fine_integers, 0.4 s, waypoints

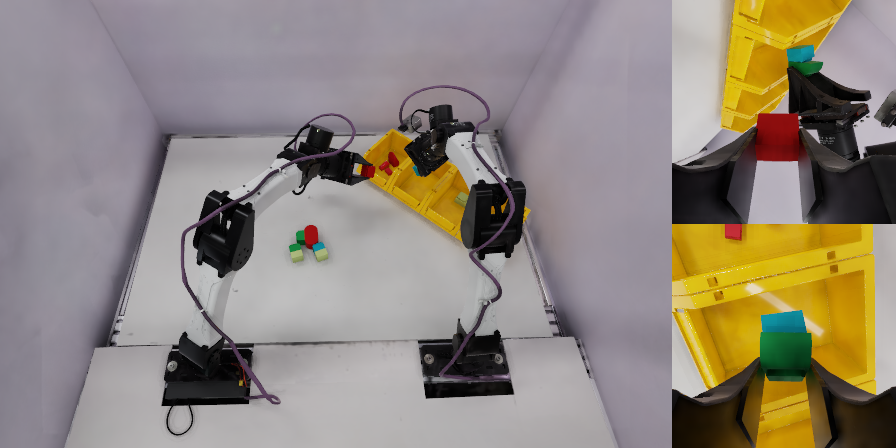R 519 -269 106, 48 14 -87, 58 -79 20, 31. L 466 -86 162, 40 -67 -62, 71 -20 68, 31. Camera -171 6 947, 51 -1 -86, -2 -100 0
51857,-26914,10587,28312,10112,7992,3082,46640,-8597,16210,19279,11429,43,3087

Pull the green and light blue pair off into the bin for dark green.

54951,-29004,4981,26922,10425,7651,0,46675,-8579,16179,19304,11426,-13,0
